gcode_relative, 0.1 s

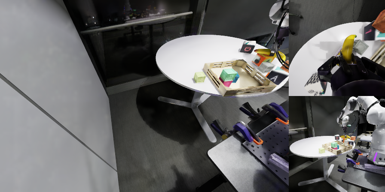R 463 -558 97, -18 -3 -98, -21 98 1, 33. Camera 139 544 543, 65 -24 -72, -43 -90 -8

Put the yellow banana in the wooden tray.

G91 G1 X-0.2 Y0.1 Z9.4 A0.0 B0.0 C0.0 S0.0
